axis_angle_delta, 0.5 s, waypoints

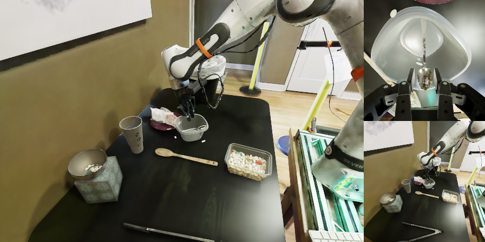R 592 -133 117, -31 5 -95, -17 -99 0, 35. Camera 341 560 637, 32 -74 -59, -93 -38 -3

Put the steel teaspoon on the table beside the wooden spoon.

position: -1.9 0.5 -7.8; rotation: 0.08 -0.23 0.97 1.4
